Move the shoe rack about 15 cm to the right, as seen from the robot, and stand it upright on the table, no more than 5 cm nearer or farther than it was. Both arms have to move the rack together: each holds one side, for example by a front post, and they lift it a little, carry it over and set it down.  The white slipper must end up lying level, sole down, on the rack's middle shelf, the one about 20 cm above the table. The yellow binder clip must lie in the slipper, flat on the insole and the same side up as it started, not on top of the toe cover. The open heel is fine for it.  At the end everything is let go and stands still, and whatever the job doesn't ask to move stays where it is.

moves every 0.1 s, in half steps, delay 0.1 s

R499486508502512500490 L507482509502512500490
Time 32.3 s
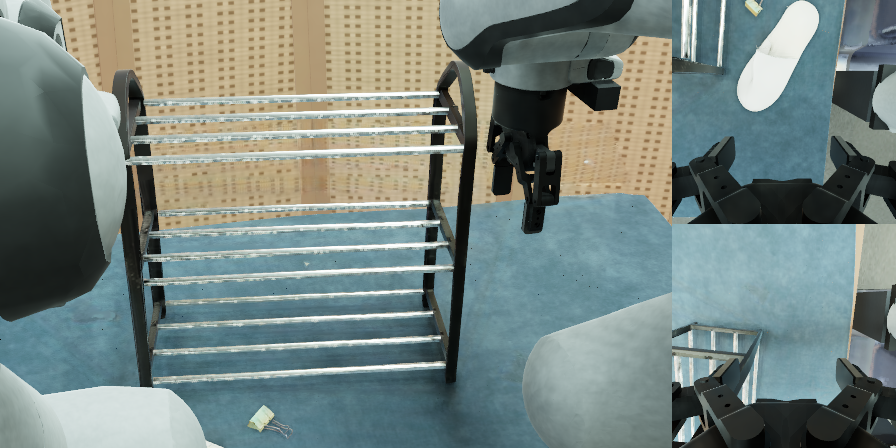C530 R553618455500600499520499402085e576534339 L430622425502600495524495403085e455533314

R500472514502524500490 L511462516504524499490
R498458522504538501493 L518444525506538499493
R496450524504546501500 L522434528506548499500
R492446523502552500500 L522430528504554499500
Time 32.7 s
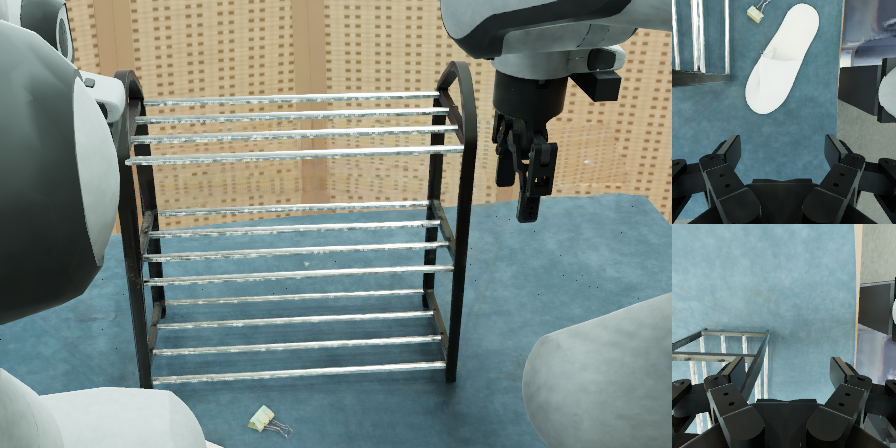C530 R553613458500600502506502400075e575534339 L432616430501600499510499401075e453533313

R488446520502554502500 L520430528504556501500
R486448522500556502500 L517432529504556501500
R486450522500556502500 L515434533502556502500
R484452524499558504500 L512438537501556504500
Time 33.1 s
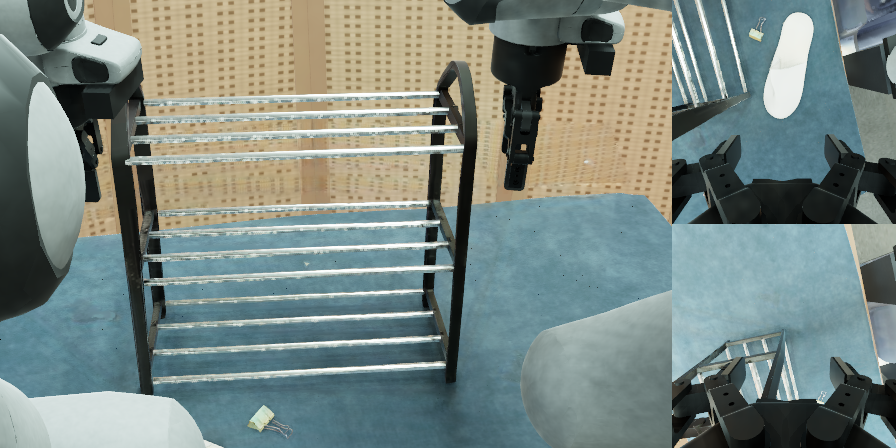C530 R551604461500600507480506402075e572533339 L436605435501600505483505402075e450533313

R482454525499558504500 L509442542499558504500
R479454527499556504500 L506446548499558506500
R479454529499556506500 L506450552499558506500
R477456531499556506500 L505452558499556506500
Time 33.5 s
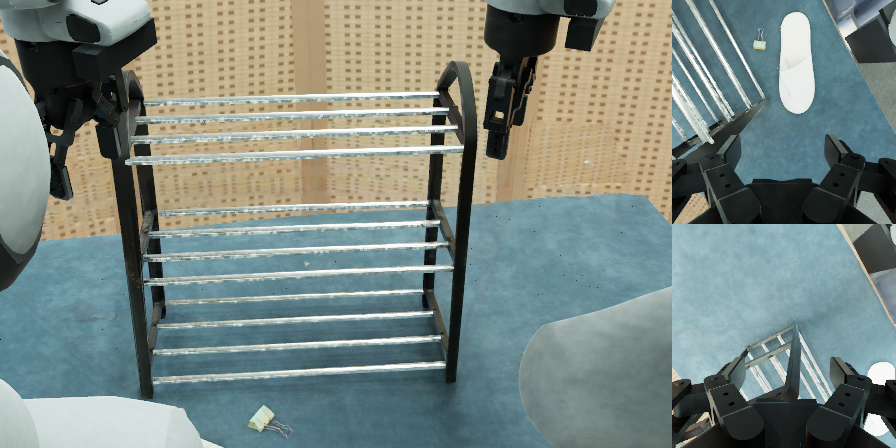C530 R549597466499599510454509412075e568533340 L438596442501600509456508411075e447532316

R477458531499556506500 L504454560499556508500
R476460533497556508500 L502458563499556508500
R476460534497556508500 L499460565498556510500
R475462538499556508500 L499464569498556510500
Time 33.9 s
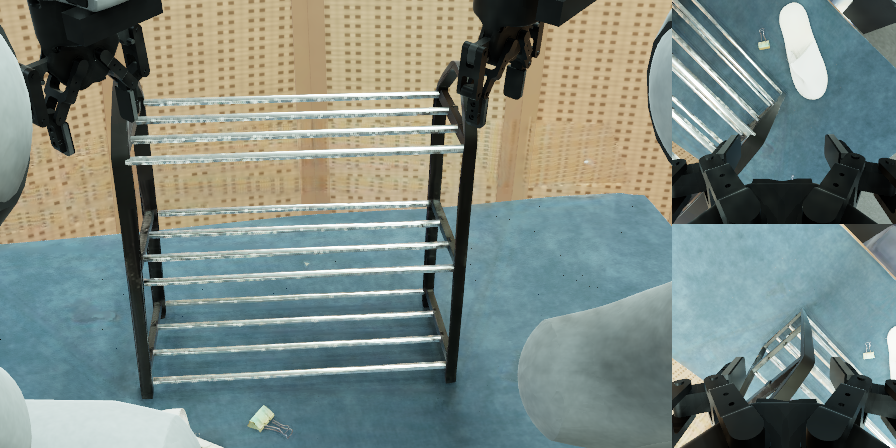C530 R546590470499599513432509427075e565532343 L440589451501599513433510427075e444530323

R477462541499556508500 L496466572500556510500
R477466543498556510500 L496468574500556512500
R476466545498556510500 L493472578500556512500
R478470547498556512500 L492474582502556512500
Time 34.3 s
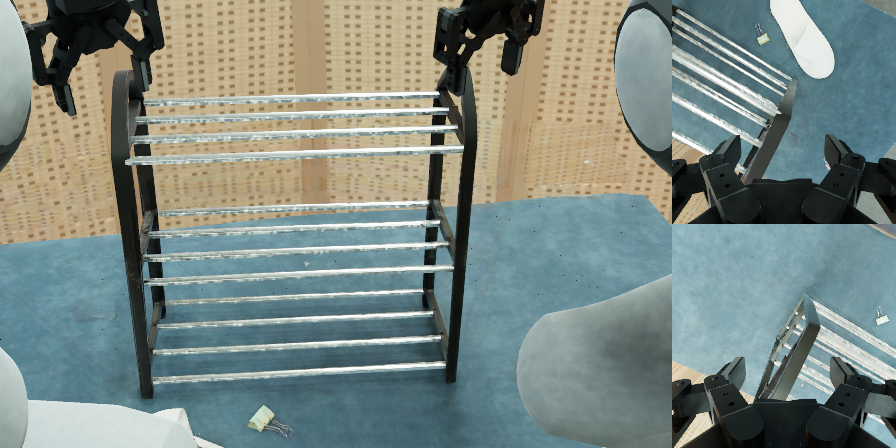C530 R543584476499599517414508449075e562530347 L440583460500599515415508448075e443528330

R480472547498554510500 L492478582502554512500
R486482536496540510500 L491486565500540510500
R486486534497536508500 L490490561500536510500
R489488531497532508500 L491492555500532510500
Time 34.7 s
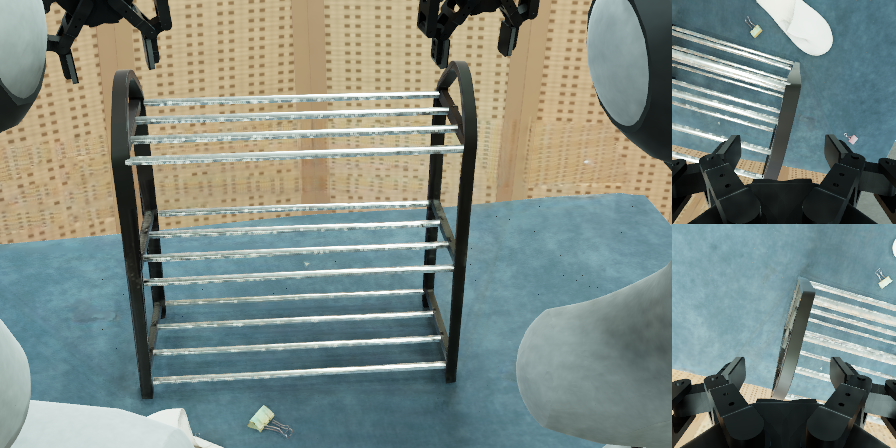C530 R541580482499598519405505469075e560529352 L440580469500599517405505468075e442526338

R489490529497530508500 L489494553503530509500
R489492527497526508500 L490494549503528509500
R491496519497518506500 L492498537501520506500
R491496517495516505500 L493500531501516506500
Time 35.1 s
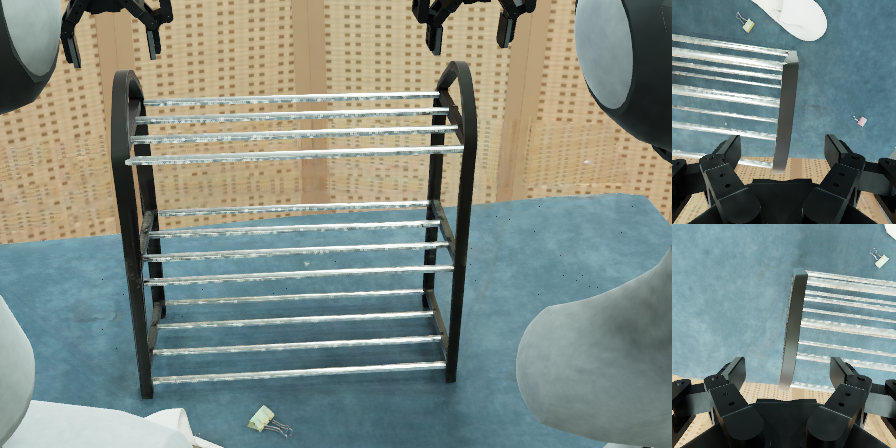C530 R541579486499598519402503480075e559528355 L440579474500598518402503481075e442526343

R491498515497514504500 L493500529501514506500
R491496517497514504500 L493500531501512506500
R493498517497514504500 L492498533501512506500
R493496519497514504500 L492500533501514506500
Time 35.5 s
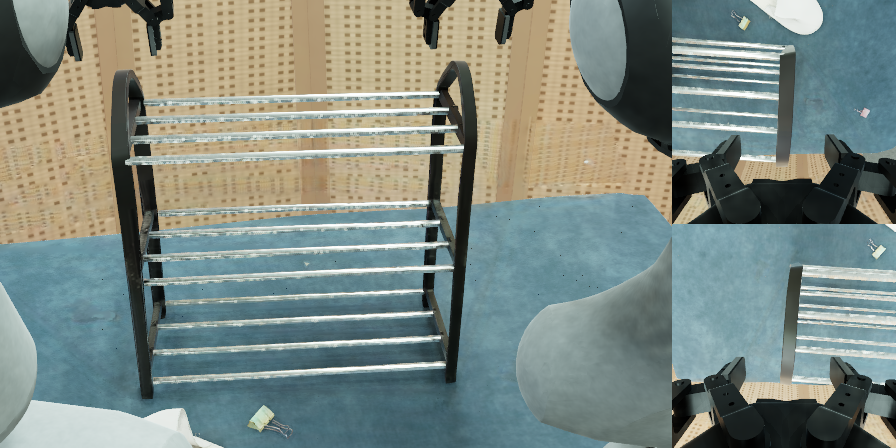C530 R540578487499598520401502486075e559528357 L440578477499598519401502486075e443526345

R495498517497512504500 L493500529501512504500
R496500513497510504500 L494502523501508504500
R496502510495506503500 L493504519499506504500
R495502505496506501500 L495504515
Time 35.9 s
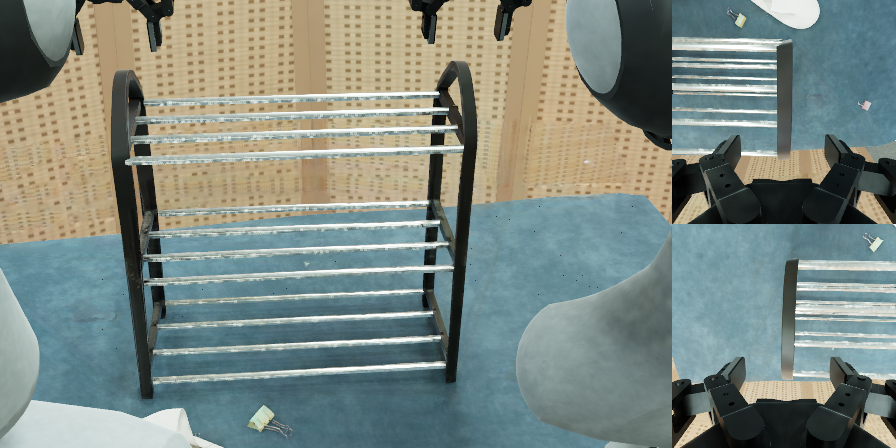C530 R540577489499598520401501489075e559528358 L439578479499598519401501490075e443526347

R495502503496504501500 L496504513
R495504503 L494504511
R498504502 L494504509
L495502507
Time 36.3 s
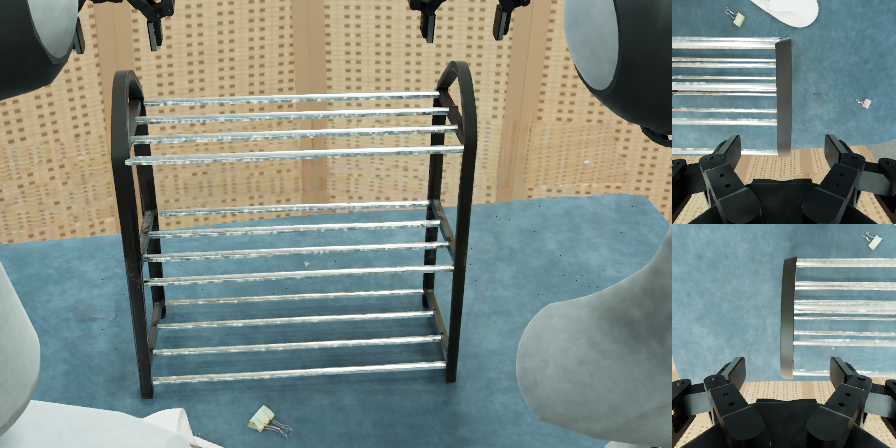C530 R540578489499598519400501490075e559528359 L439578480498598519400500491075e443526348

L497500504
hold
hold
hold
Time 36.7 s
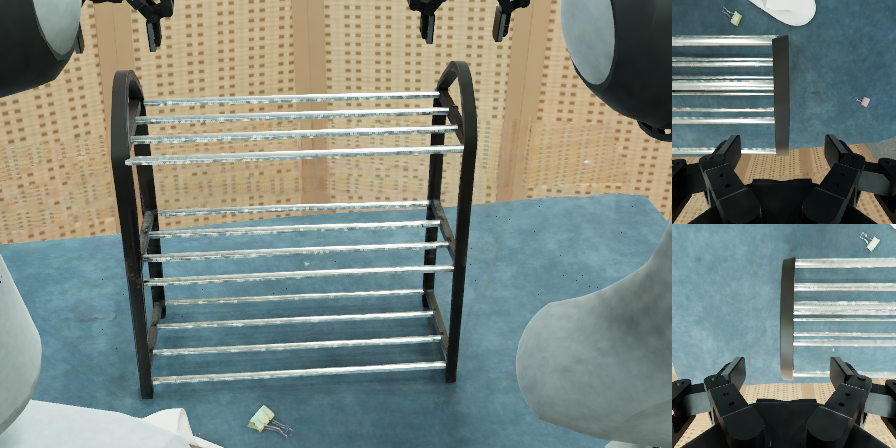C530 R540578490498598518400500491075e559528360 L439578481498598519400499492075e443526349

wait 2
R500514500502502500493 L500514500500500498493
R500528502502502500493 L499528504500500498493
R501544504 L501546508
R503556509 L502558512500502498500
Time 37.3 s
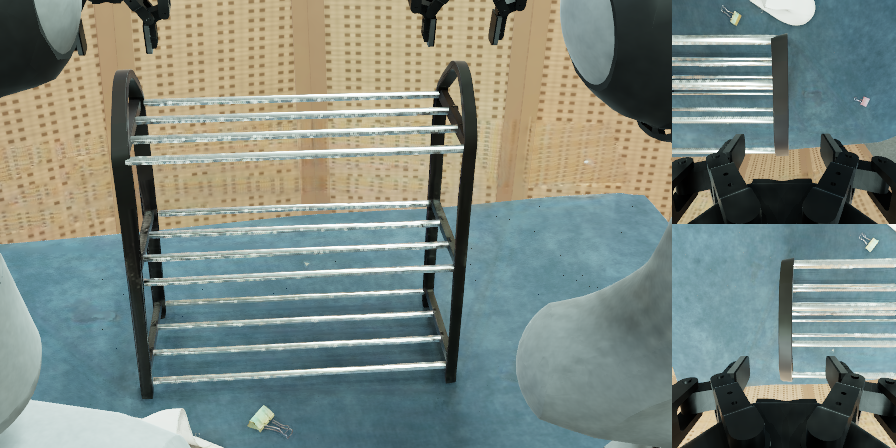C530 R539579489498599517400500492068e559527360 L438580482498598519400499491068e443526350

R502556512 L504560511
R502554512 L505556509
R502542511 L505544505
R503532509 L504532503
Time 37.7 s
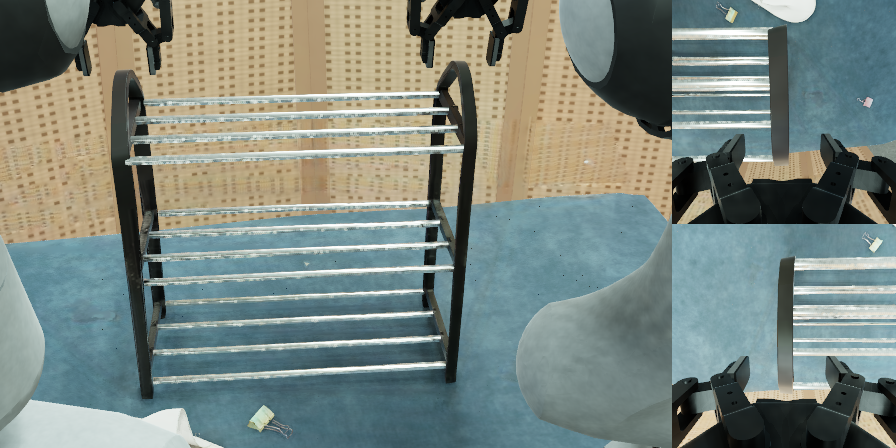C530 R539586490498599516400500492068e559527361 L438587484497598518400499492068e443526352

R503522509 L504522499
R501516506 L504516499
R501512506506502501460 L505512497503500496460
R501510506504502501460 L505510497503500496460
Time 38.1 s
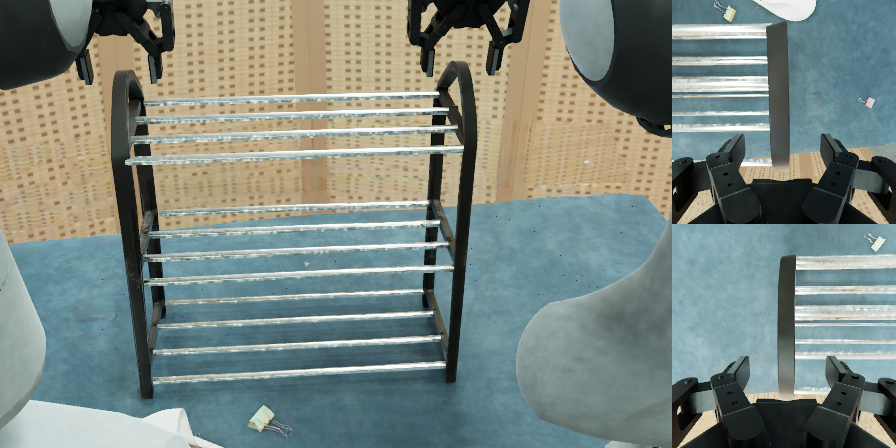C530 R539588490498599516400499492064e559527361 L438589484497598518400498492064e443526352

R501508506504502499460 L505510497503500496460
R501508506504500499460 L505510497503500496460
R501508506504500499460 L505508495503500496460
R504506503504500499462 L505506493501500496462
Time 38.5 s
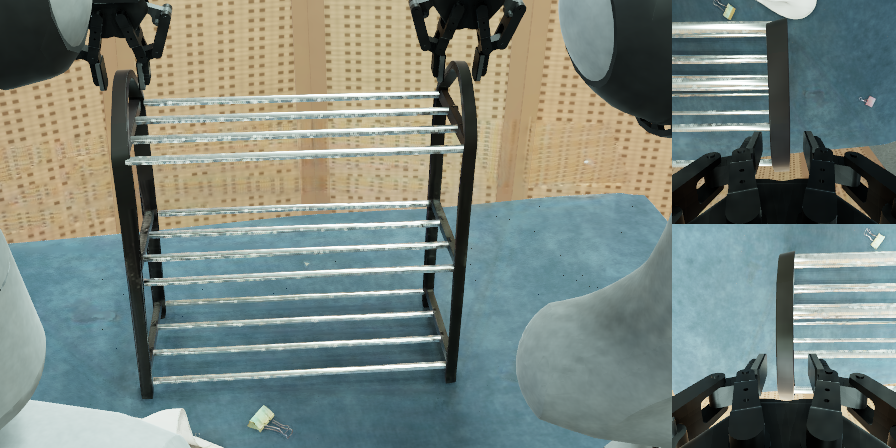C530 R539589491498598517400499493028e559527361 L438590485497598519400499492029e443526352

R504504501502500498472 L505500493500500498471
R502500498502500500481 L503496494500500498480
R501498496500500500486 L503496494500500498484
R501498496500500500486 L503496494500500498484
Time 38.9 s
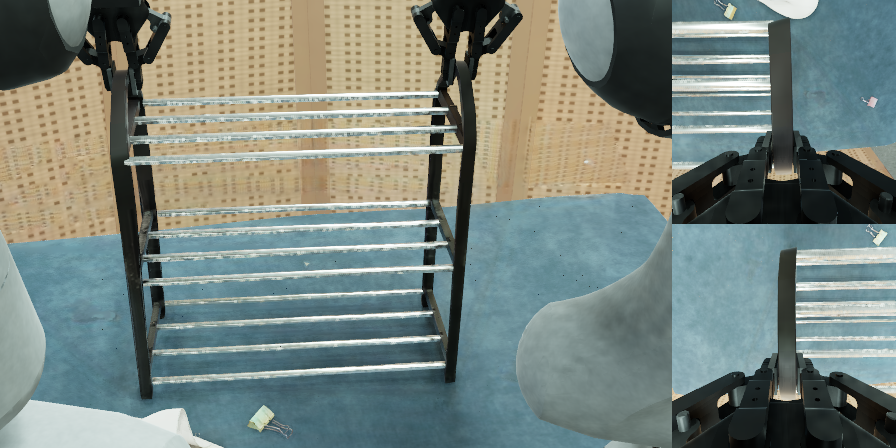C530 R539589491498598518400499493014e559527361 L438591484498598519400499492016e443526352

R500498498500500500486 L503496494500500498484
L503496496
L502496498
L502496498
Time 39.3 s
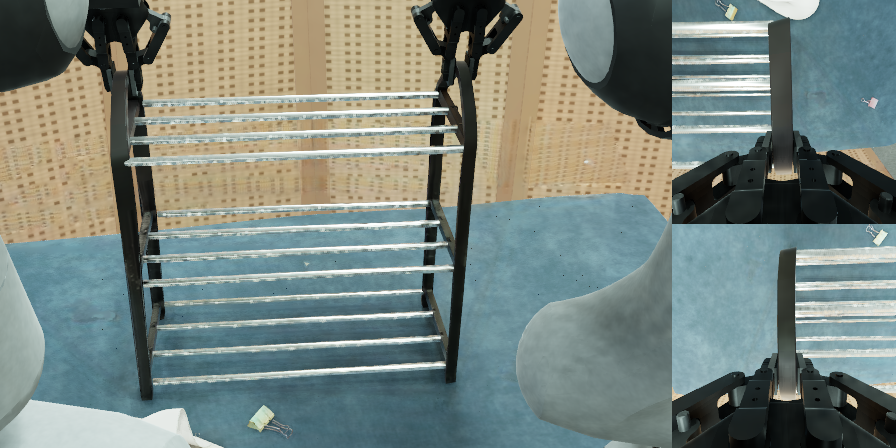C530 R540589491498598518400500493014e559527361 L438591484498598519400500492016e443526351

hold
R500494500 L500492500
R500490500 L500488500
R500480500 L500478500
R500468500 L500466500
R500456500 L500454500
R500446500 L502446502
R502454498 L502452502
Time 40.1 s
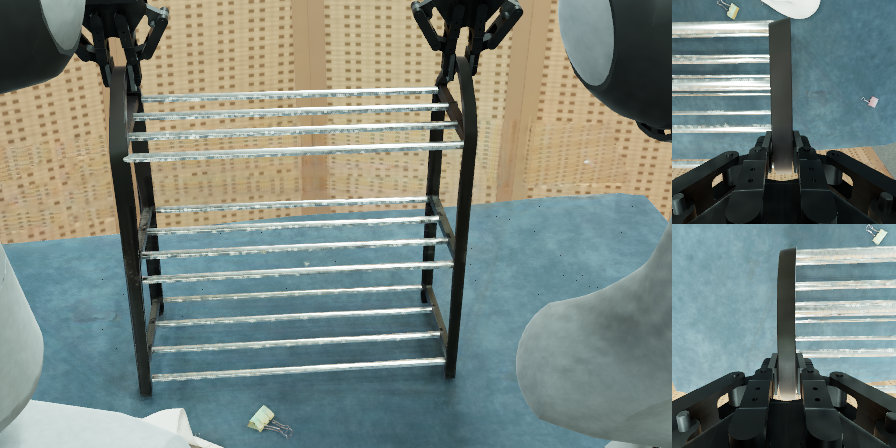C530 R539586491498598519400500493014e559528360 L438588483499598520400501492016e443526350

R502466500 L502464502
R504478501 L504478503
R504486501 L504484503
R504488501 L504486503
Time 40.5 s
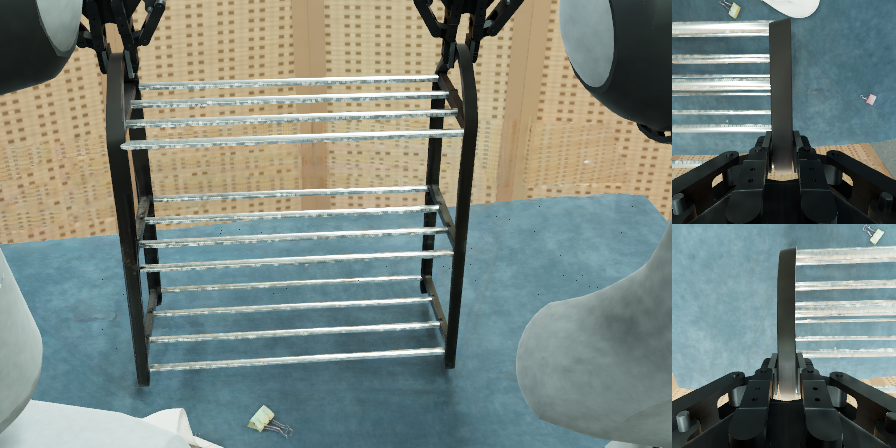C530 R539584491498598520400500493014e559528360 L438585483499598521400501492016e443526350

R504488501 L503486505
R504488503 L503488507
R501490504 L503492509
R501496506 L501498508
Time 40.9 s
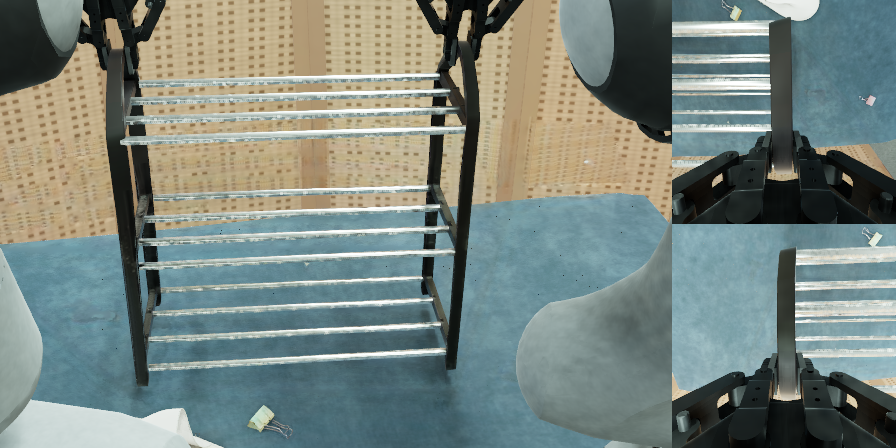C530 R540582490498598518400499493014e559528360 L439583483499598520400501492016e443526350

R499500506 L499502506
R499502506 L497506504
R497502504 L498506502
L498504502
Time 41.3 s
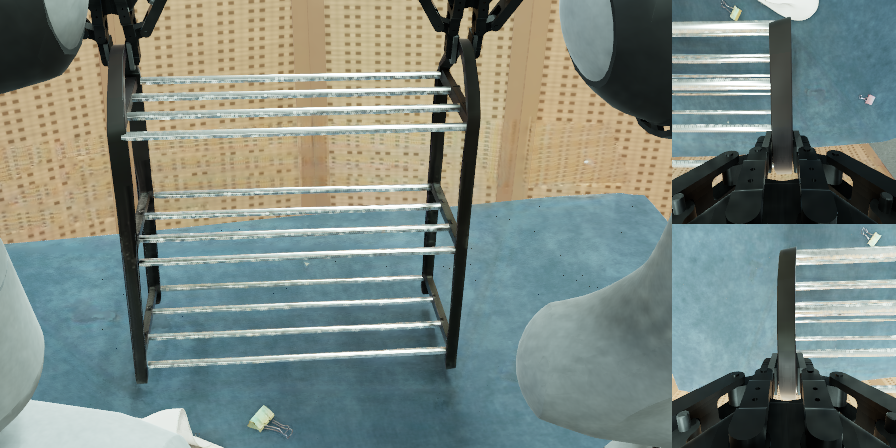C530 R540583491498598518400499493014e559527361 L439583484499598519400500492016e443526351

hold
R498496500
R498496498
hold
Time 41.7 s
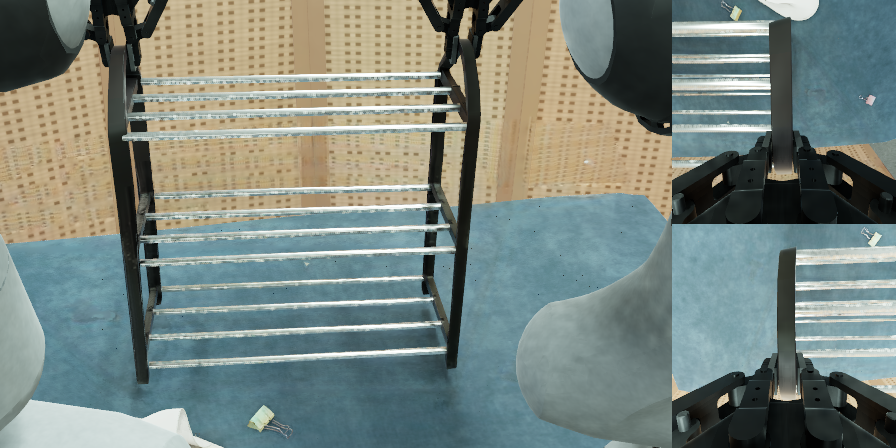C530 R540582491498598518400499493014e559527361 L439583484499598519400500492016e443526352

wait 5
R520500503 L520502503
R541500509 L541502509
R568500518 L568502518
R591502523 L591500525
R591502527 L591498527
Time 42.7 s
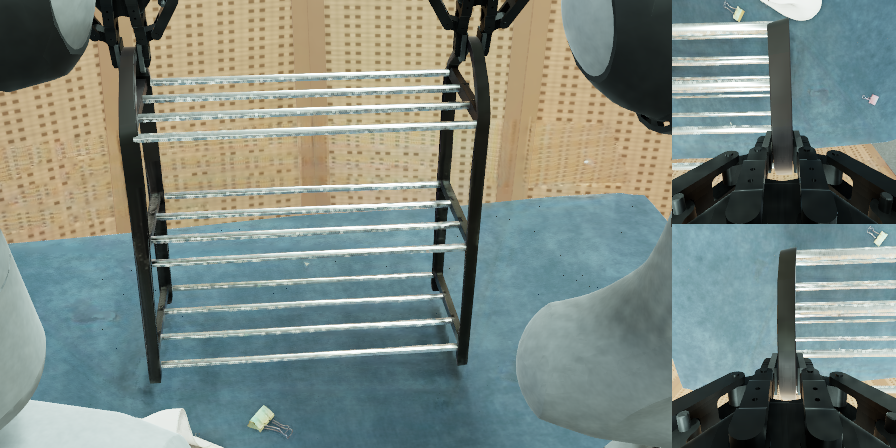C530 R546582492499598518400500493014e560527362 L445583485498598519400500493017e444526353

R594506530 L594496530
R594508534 L594496532
R585506535 L586496531
R587506537 L588494531
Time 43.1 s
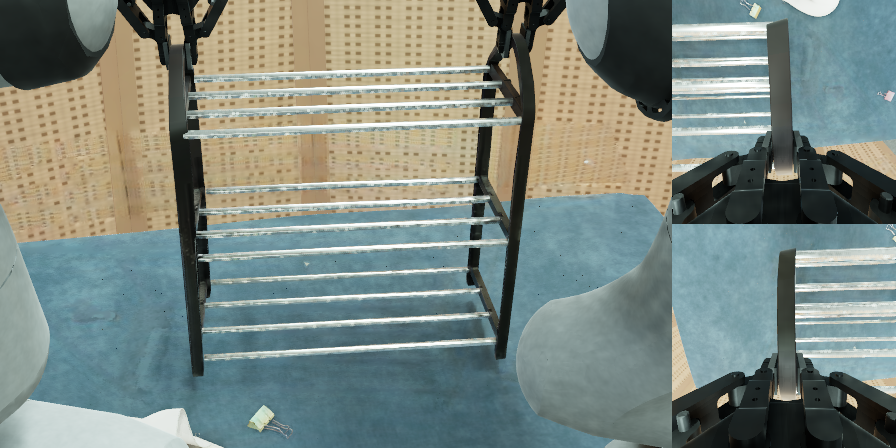C530 R559582495499598518400500494014e561527363 L458584488498598519400500494017e447526357

R585504539 L584494530
R577504537 L578494529
R557504532 L559492522
R546512530 L546500518
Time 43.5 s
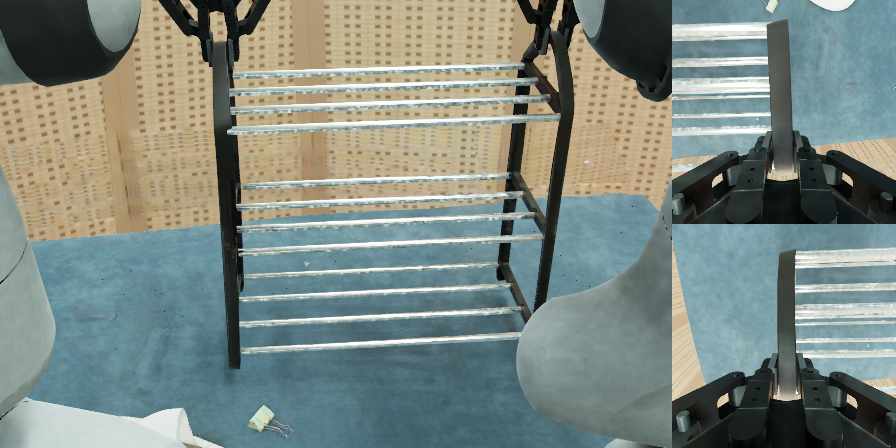C530 R571582498499598517400500494014e563526367 L469584492499598519400500495017e449527361

R536518526 L536506514
R531520523 L531508511
R525524522 L525512510
R519524519504496501490 L519512509
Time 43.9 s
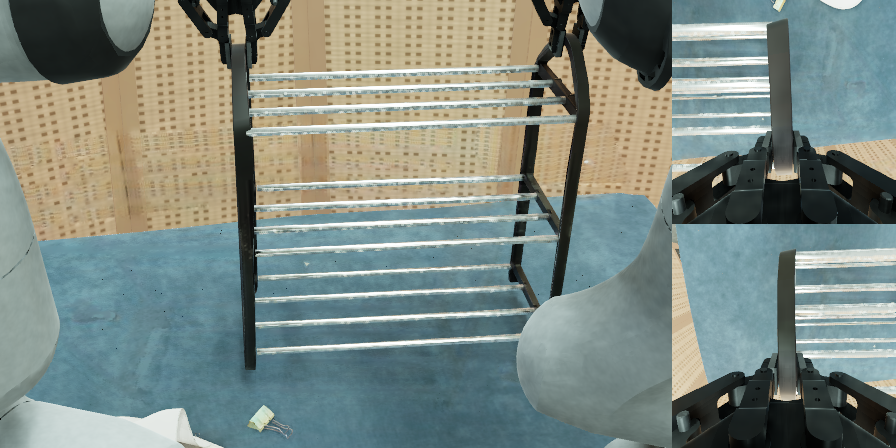C530 R574584499499599516400500494014e564526369 L473586493499598518400500495017e450527363

R515524519506496501490 L515514509
R511526516506496501490 L513514508
R512526514506498501490 L511514508
R512526512506498501490 L511514506
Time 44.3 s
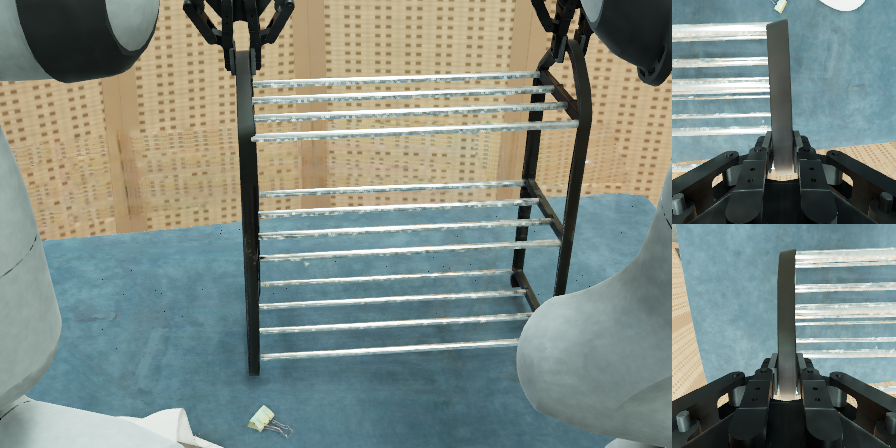C530 R575586500499599516400500494014e564526370 L473588493498599517400499494017e450527364

R510524512 L511512506504496499490
R510520512 L510510504504496499490
R510518512 L510508504506496499490
R509516510 L510506504506496499490
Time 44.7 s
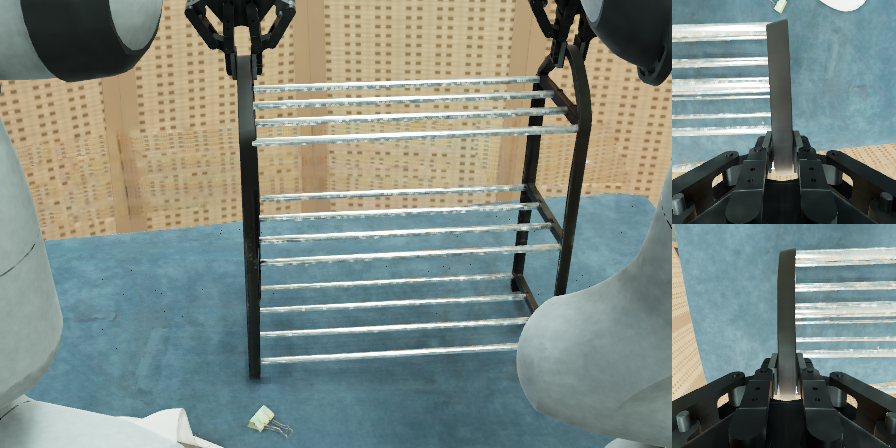C530 R575587500499599516400500494014e564526370 L474590494498599517400499494017e451528365

R509516510 L510504504506496499490
R509514510504498501540 L510502502506496499540
R509514510504498501540 L510502502506496499540
R509514510504498501540 L510502502506496499540
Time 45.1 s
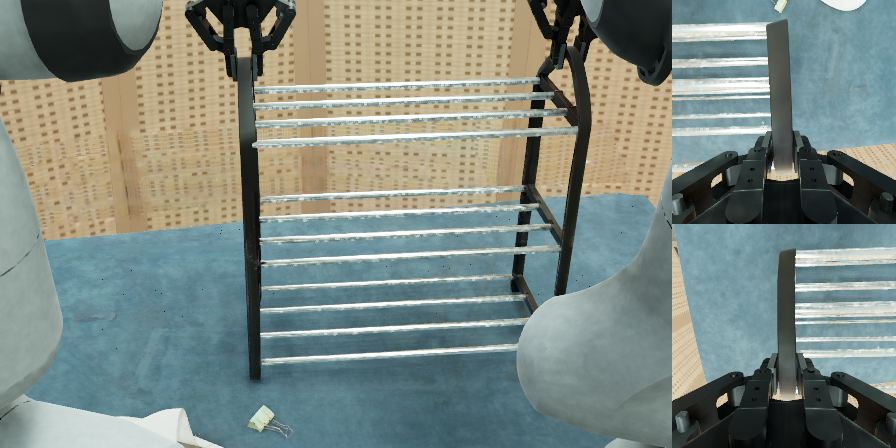C530 R575587500499599517400500494024e564526370 L474590494499598517400499495026e451528365

R507514507504496503537 L504504499504494499536
R508516503502498502529 L499506496502494500527
R506516501500498502520 L495506495500494500519
R504512499500500502512 L492506497500496500511
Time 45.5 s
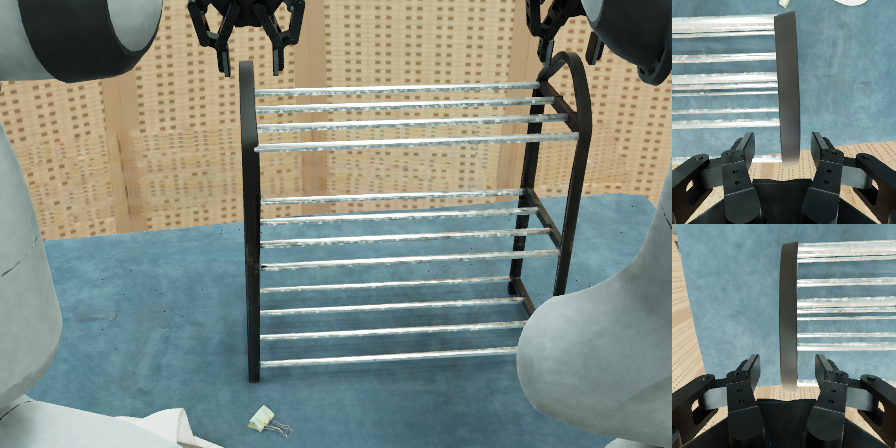C530 R576588501499598518400501493058e564526370 L476590494499598519400500494059e451528364

R500506500 L494502499
L496500499
R496498499 L498500500
R496496499
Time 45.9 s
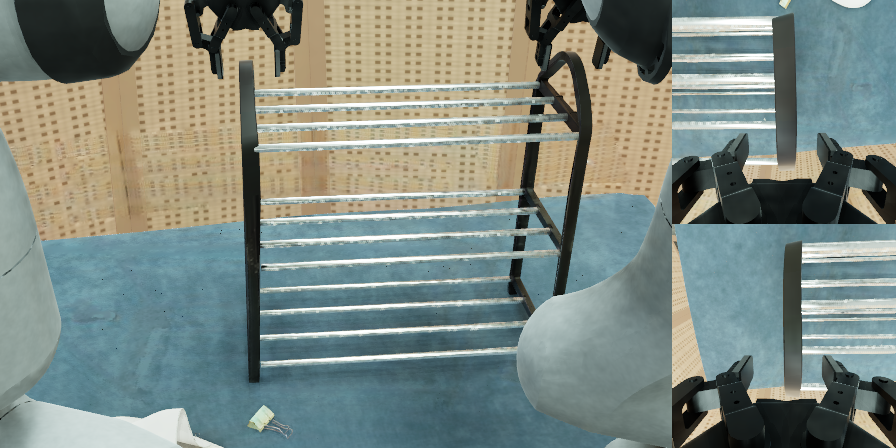C530 R576590501499598518400500493062e564526370 L475590494499598519400501492062e450527364

R498496500
hold
hold
hold
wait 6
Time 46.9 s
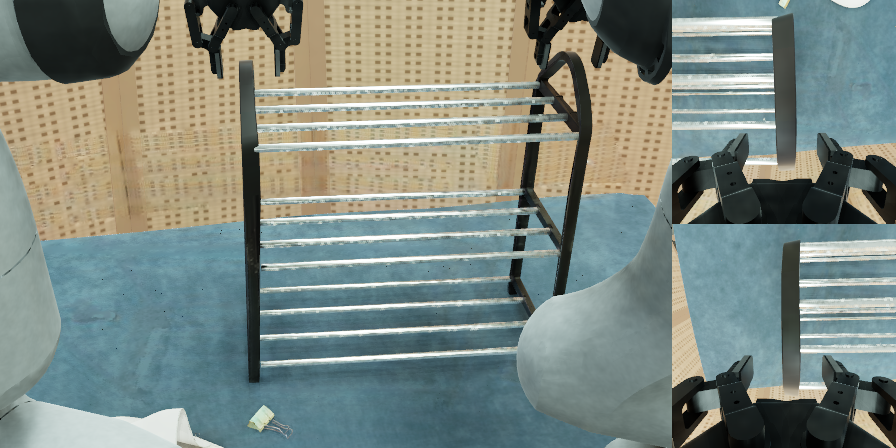C530 R576589501498598519400500493062e564526370 L475590494499598519400500493062e450527364

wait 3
R499480494 L501478494
R500460490 L501454484
R500450486 L504456454498492500520
R499450484498500502500 L507464424496486499520
